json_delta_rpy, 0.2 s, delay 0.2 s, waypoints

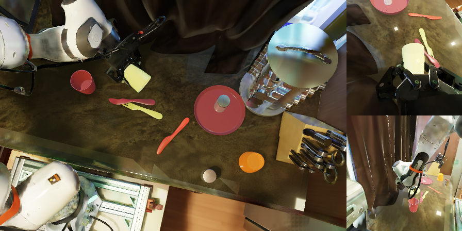R 455 -99 47, -24 -42 -87, -90 43 4, 65. Camera 146 -314 1024, 20 4 -98, 22 -98 0

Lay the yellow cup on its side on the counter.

{"arm": {"position": {"x": 5.6, "y": -6.9, "z": -6.0}, "rotation": {"roll": -11.8, "pitch": 3.1, "yaw": 3.4}, "grip": 0.28}}
